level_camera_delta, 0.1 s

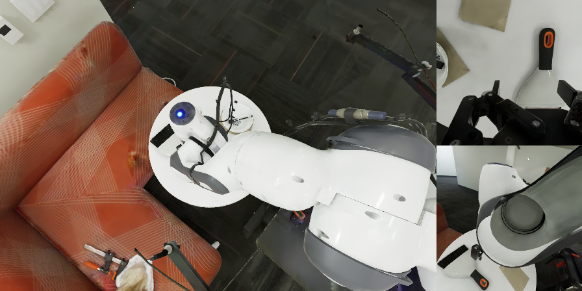R -93 848 207, 0 100 0, -74 0 -67, 88. Camera 998, 0 97 23, 100 0 0

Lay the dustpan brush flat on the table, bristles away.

R508493498499496500499
